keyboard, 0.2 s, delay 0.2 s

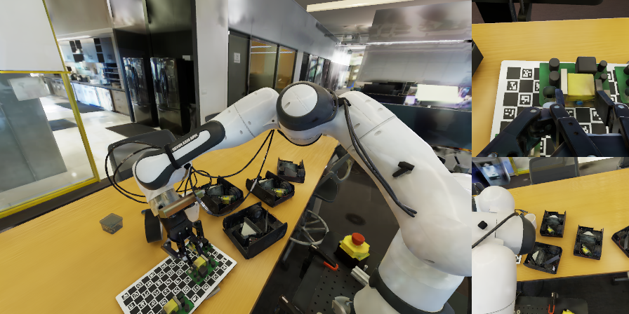R -102 527 395, 55 70 -46, -63 -2 -78, 35. Camera 603, 2 42 91, 100 -4 0

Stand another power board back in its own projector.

> d18 r12 w16 i4 q2 j6 x34
